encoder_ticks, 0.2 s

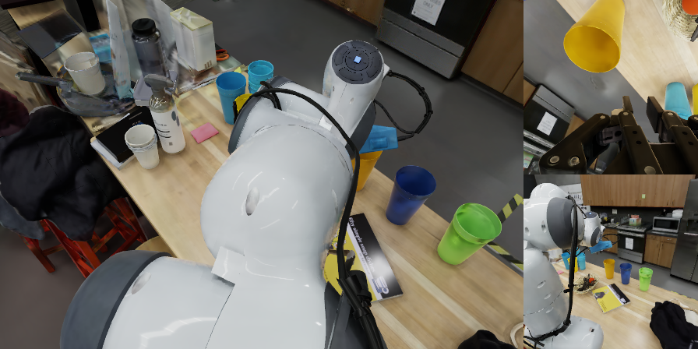R joints 17 -11 10 -131 11 155 -33, 543 288 249, 46 29 -84, -74 65 -18, 23. Camera -2 -39 821, 43 46 -78, 73 -68 0
2244,1922,2165,552,2172,3807,1678,23

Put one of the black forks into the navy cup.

2271,1859,2165,489,2119,3757,1526,23
